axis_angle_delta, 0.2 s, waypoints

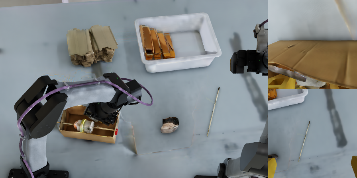R 281 -353 303, 47 1 -88, -1 -100 -1, 93. L 220 135 59, 15 42 -90, -22 -87 -44, 39. Camera -271 -20 1053, 52 2 -85, 4 -100 0

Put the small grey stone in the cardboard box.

right position: 0.0 0.0 0.0
left position: -0.2 0.5 -1.3; rotation: 0.59 0.67 0.44 1.1; gripper: 0.0
